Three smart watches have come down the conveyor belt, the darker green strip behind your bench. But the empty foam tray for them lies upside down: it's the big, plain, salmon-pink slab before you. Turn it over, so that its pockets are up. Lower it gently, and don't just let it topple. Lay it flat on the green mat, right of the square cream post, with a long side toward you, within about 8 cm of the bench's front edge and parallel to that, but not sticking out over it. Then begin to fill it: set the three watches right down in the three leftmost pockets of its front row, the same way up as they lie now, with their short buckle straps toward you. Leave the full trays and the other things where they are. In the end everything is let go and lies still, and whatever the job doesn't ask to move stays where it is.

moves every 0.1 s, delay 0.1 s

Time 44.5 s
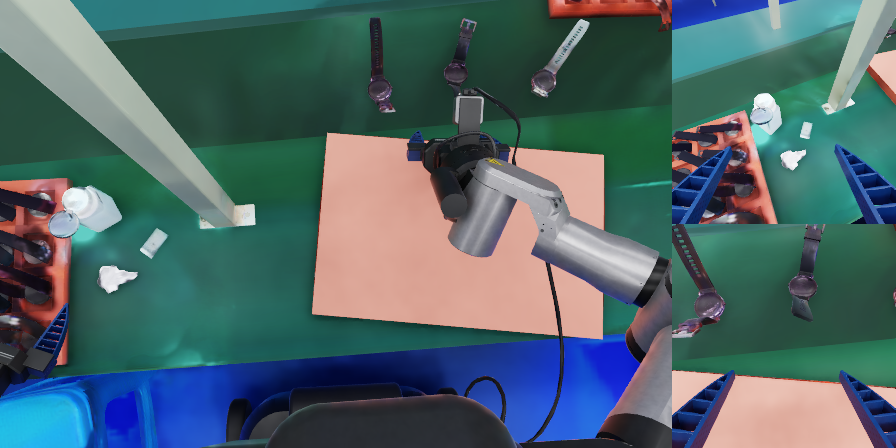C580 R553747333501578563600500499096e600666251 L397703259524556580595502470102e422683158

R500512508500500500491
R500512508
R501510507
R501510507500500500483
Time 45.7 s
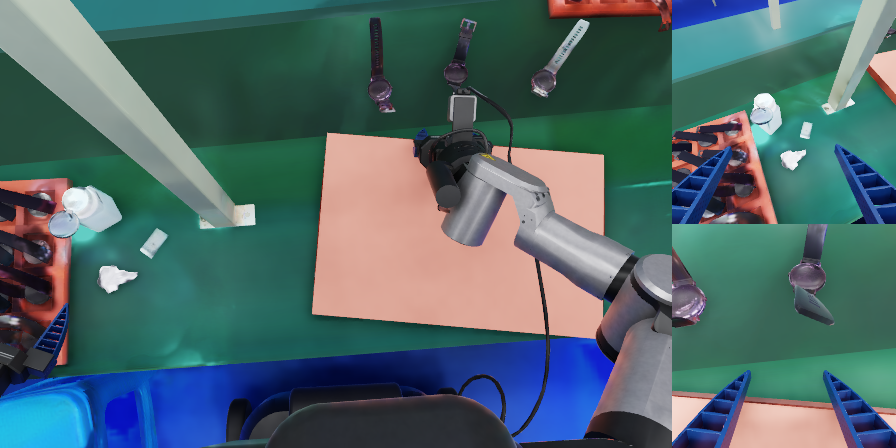C580 R553758337501578562600500499071e595670251 L397703259524556580595502470102e422683158

R501500487
R501500485
R501500485
R501499487
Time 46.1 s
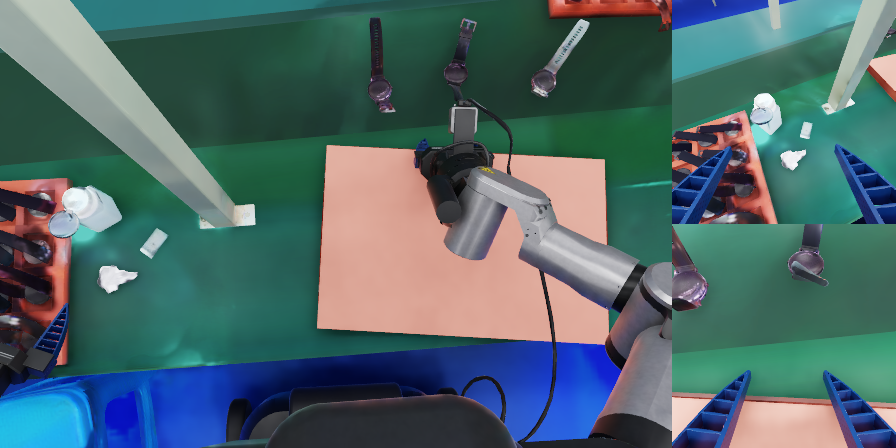C580 R554758332501578563600500499071e597671249 L397703259524556580595502470102e422683158

R500499487
R501500486
R500500485
R501500485
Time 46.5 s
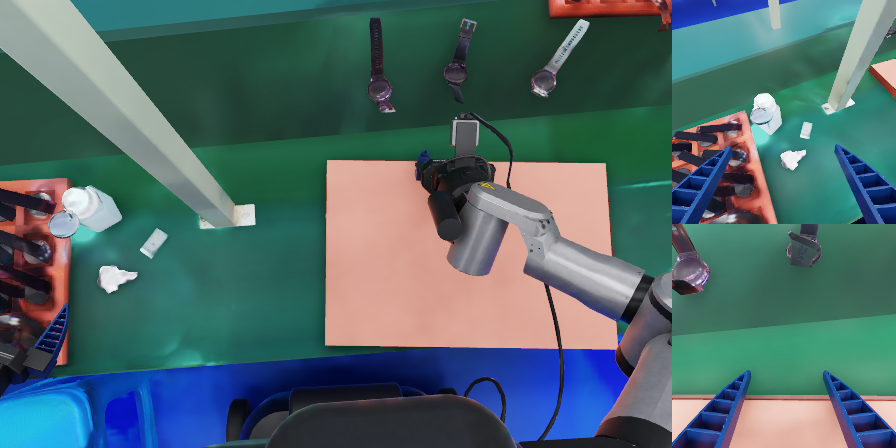C580 R554758326501578563600500499071e600671246 L397703259524556580595502470102e422683158

R500500487
R501500487
R501500485
R501500484
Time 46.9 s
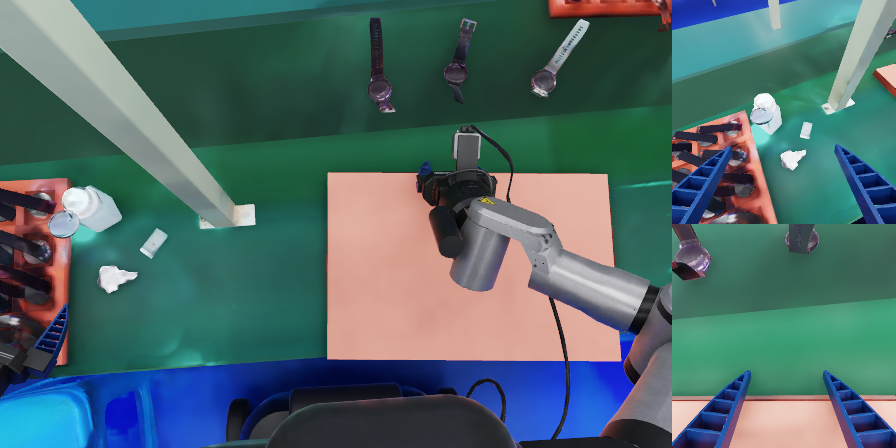C580 R555758321501578563600500499071e603671243 L397703259524556580595502470102e422683158

R500500484
R500500486
R500500487
R501500487
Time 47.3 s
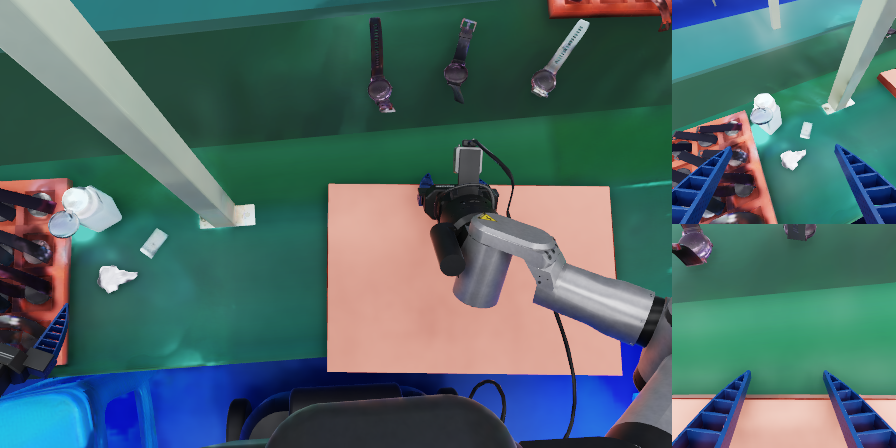C580 R555758316501578563600500499071e605671241 L397703259524556580595502470102e422683158

R500495493
R500489498
R500484502
R500485504
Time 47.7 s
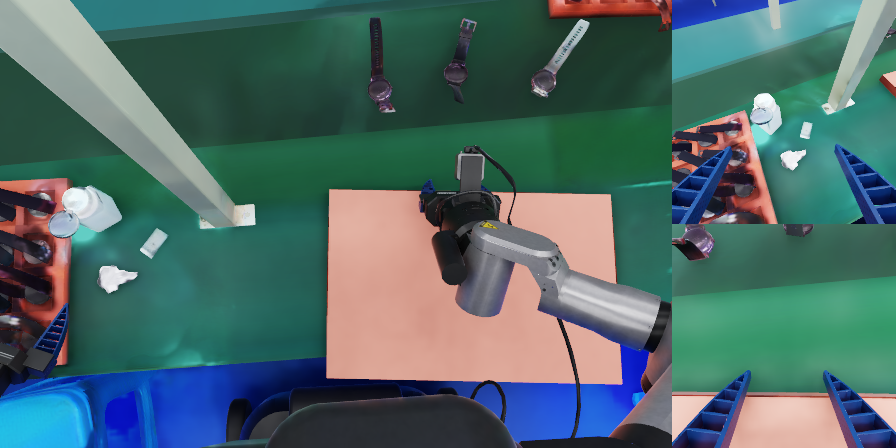C580 R555755313501578562600500499071e607670239 L397703259524556580595502470102e422683158

R499486499502503504500
R499486494503507509500
R501489492503506510500
R501489493503506510500
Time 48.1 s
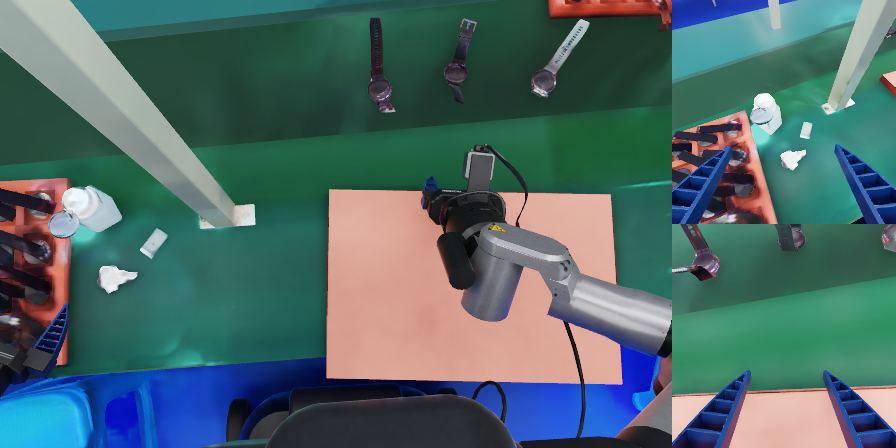C580 R555749312497576565599510492071e610668237 L397703259524556580595502470102e422683158

R501489491503507510500
R500489492503506509500
R500490492502506509500
R500488492503507511500
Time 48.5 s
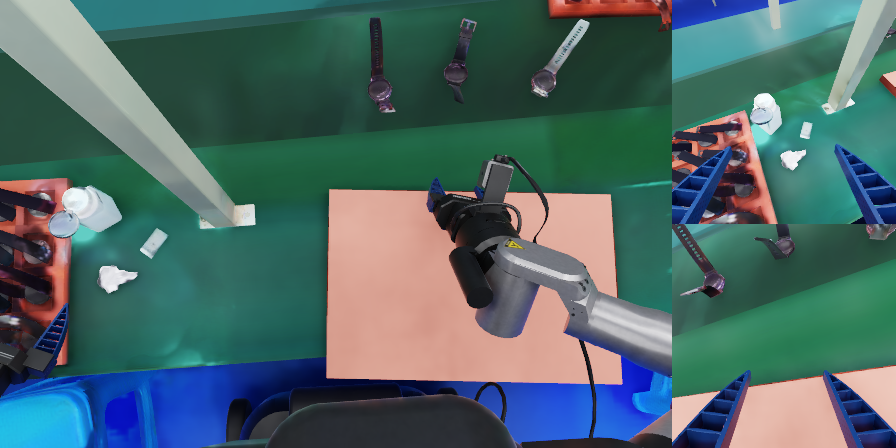C580 R555745309493574567595525482071e614667231 L397703259524556580595502470102e422683158

R500489492503506510500
R501490491502506509500
R500488492503507510500
R500488492503506509500
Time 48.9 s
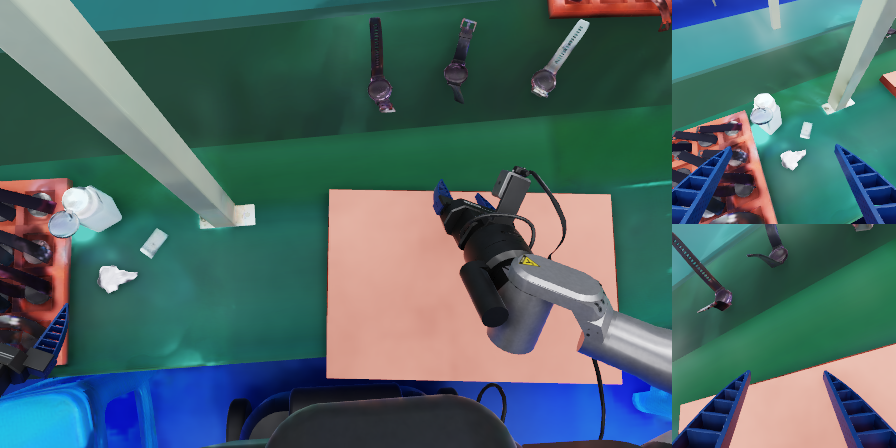C580 R556741306490570571588540474071e617666224 L397703259524556580595502470102e422683158

R500489491502506510500
R500488492503506511500
R501489492503506509500
R501490491502506509500
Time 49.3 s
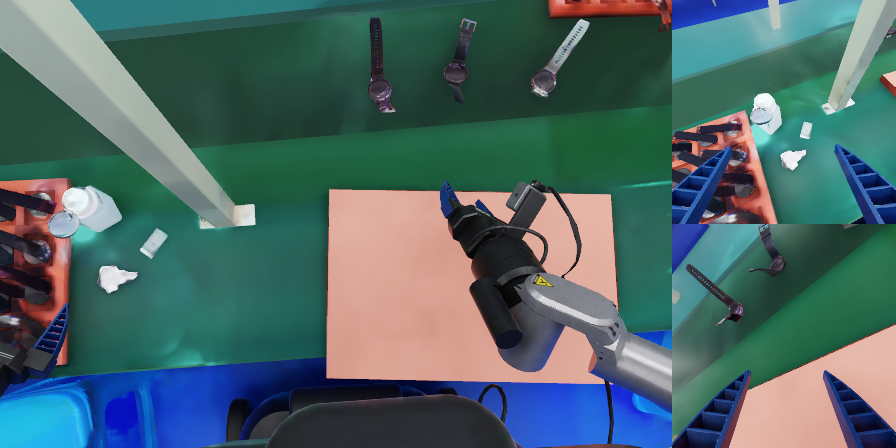C580 R556736303487566574579553468071e619665217 L397703259524556580595502470102e422683158

R500488491502507510500
R501489492502506509500
R499494496502503505500
R500498498
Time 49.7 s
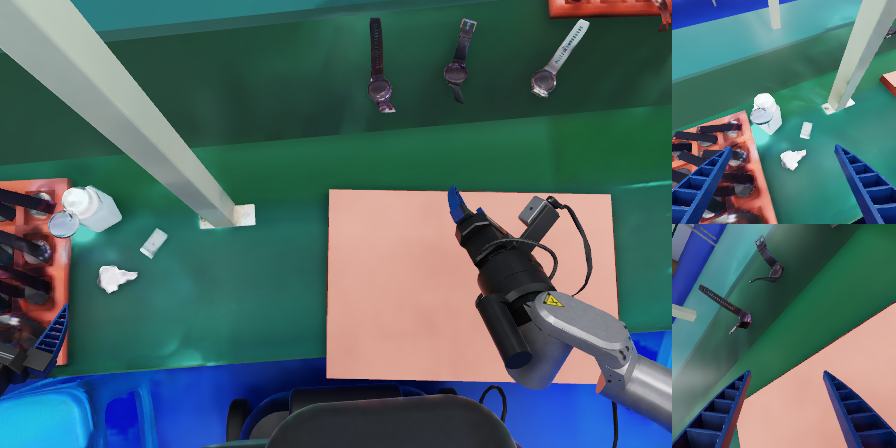C580 R556733300485562577570562463071e620665211 L397703259524556580595502470102e422683158

hold
hold
R499498501
R499498501
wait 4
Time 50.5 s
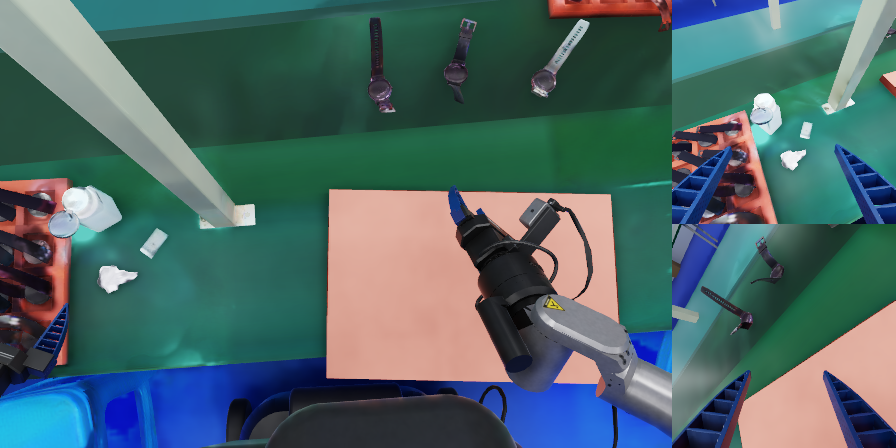C580 R556733300485562577569562464071e620665210 L397703259524556580595502470102e422683158

R501501500e501499500
R505503499500502500500e500499498
R512506496500504500500e500500495
R518510494500507500500e500500491
R523512492501508500500e499501488
